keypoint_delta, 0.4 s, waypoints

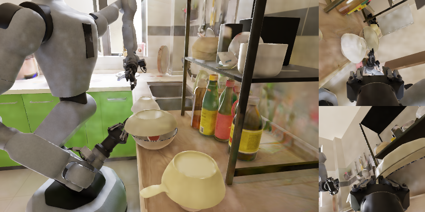R -99 314 704, 62 -53 58, 78 30 -55, 7. L -155 247 971, 6 31 -95, -32 -89 -31, 59. Camera 392, 0 35 94, 100 -1 0

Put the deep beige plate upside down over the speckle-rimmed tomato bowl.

R502522496507502497496498504 L500500500499496498501504501
